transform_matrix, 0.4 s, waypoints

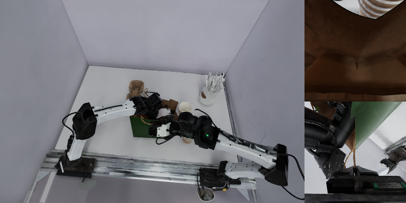R 154 -10 312, 31 88 -37, -74 -2 -67, 3. L 250 -60 133, 1 -56 -83, -100 -7 4, 57. Camera -163 -13 986, 54 2 -84, 8 -100 3
right matrix: 0.598 -0.739 0.311 0.154 -0.480 -0.019 0.877 -0.010 -0.642 -0.673 -0.366 0.312; gripper: 0.003
left matrix: 0.085 -0.996 0.007 0.250 -0.825 -0.075 -0.560 -0.060 0.559 0.042 -0.828 0.133; gripper: 0.057

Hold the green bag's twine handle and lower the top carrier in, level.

right gripper: 0.000
left matrix: 0.056 -0.998 0.034 0.254 -0.799 -0.065 -0.598 -0.067 0.599 0.006 -0.801 0.149; gripper: 0.064
